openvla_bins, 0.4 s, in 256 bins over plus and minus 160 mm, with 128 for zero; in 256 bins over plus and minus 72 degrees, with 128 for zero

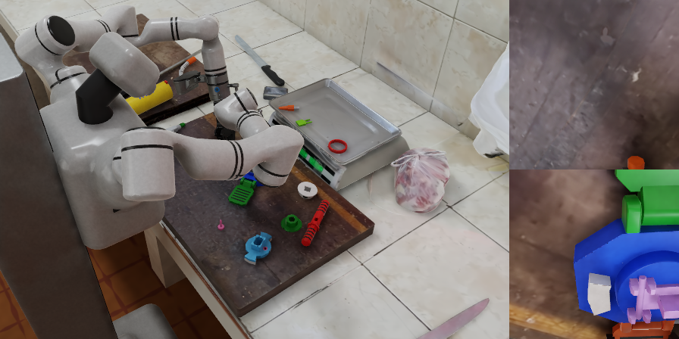R 31 -46 1446, 21 27 94, -91 -29 29, 49. L -71 -59 1458, 14 91 38, 40 -41 82, 13. Camera 1010, 0 -73 -68

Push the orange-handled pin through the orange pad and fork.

128 128 128 128 128 128 148 135 130 126 128 128 128 0
